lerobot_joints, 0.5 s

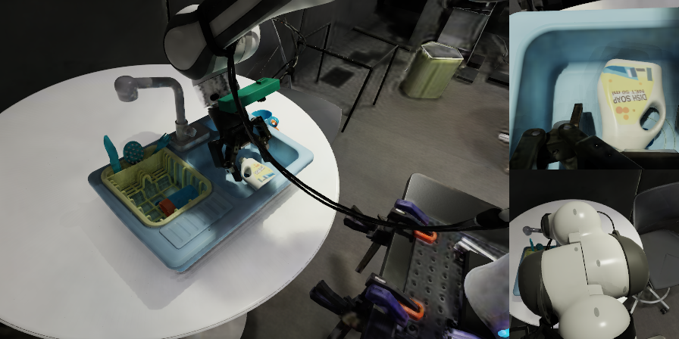R joints -4 47 0 -86 6 94 8, 520 -15 56, -63 15 -77, 25 97 -2, 84. Camera 319 436 547, 29 -65 -70, -86 -49 10
{"j1.pos": -4.2, "j2.pos": 47.3, "j3.pos": -0.1, "j4.pos": -86.2, "j5.pos": 5.7, "j6.pos": 94.4, "j7.pos": 8.3, "grip.pos": 100}

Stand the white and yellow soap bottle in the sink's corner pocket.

{"j1.pos": -4.4, "j2.pos": 47.4, "j3.pos": -0.2, "j4.pos": -86.1, "j5.pos": 6.5, "j6.pos": 94.5, "j7.pos": 7.1, "grip.pos": 100}
